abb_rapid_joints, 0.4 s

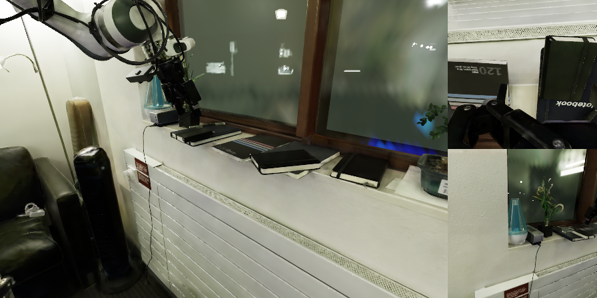R joints 5 2 3 -113 -14 133 25, 639 63 98, 31 -13 -94, 14 99 -9, 88. Camera 189 -489 250, 69 64 -34, 68 -74 -2
MoveAbsJ [5.2,2.4,3.3,-113.2,-13.5,132.6,24.9], vmax, fine, tool0;
g_MoveTo 87.6;

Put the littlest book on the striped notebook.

MoveAbsJ [5.2,7.5,4.2,-107.5,-6.7,129.7,23.8], vmax, fine, tool0;
